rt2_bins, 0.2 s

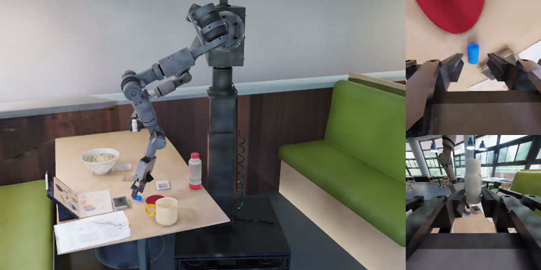R 502 0 273, 8 99 -10, 100 -9 0, 26. L 470 277 43, 31 -15 -94, 44 90 0, 44. Base. Camera 224 1920 934, -4 -94 -34, -100 4 0

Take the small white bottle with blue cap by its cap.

0 128 128 128 128 128 128 178 129 128 124 128 128 128 98 128 128 128
